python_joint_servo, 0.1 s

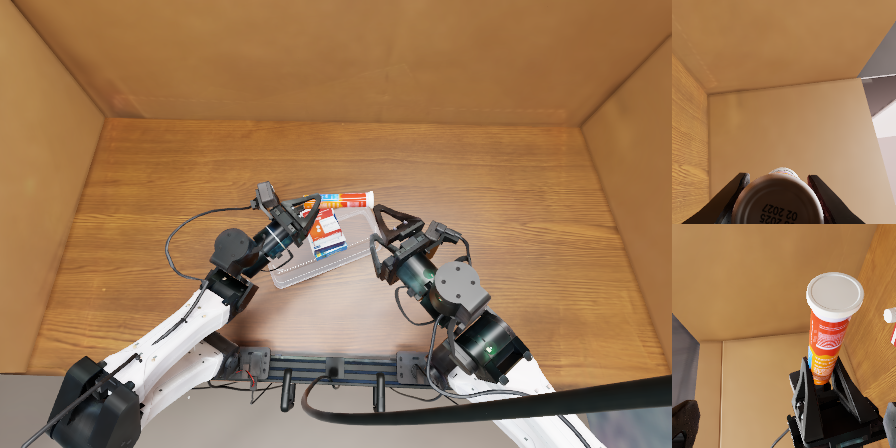R joints 40 34 40 -15 3 98, 223 -77 346, 80 59 -12, -15 0 -99, 89. L joints -29 61 26 41 18 -86, 292 33 305, 68 -73 9, -13 0 99, 28. Camera -8 -21 874, 41 3 -91, 3 -100 -2
right.servo_j([0.693, 0.595, 0.698, -0.261, 0.055, 1.706])
right.gripper.move(0.089)
left.servo_j([-0.505, 1.060, 0.446, 0.724, 0.318, -1.498])
left.gripper.move(0.028)

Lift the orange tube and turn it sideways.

right.servo_j([0.685, 0.629, 0.667, -0.224, 0.034, 1.738])
right.gripper.move(0.090)
left.servo_j([-0.511, 1.065, 0.443, 0.746, 0.341, -1.505])
left.gripper.move(0.023)
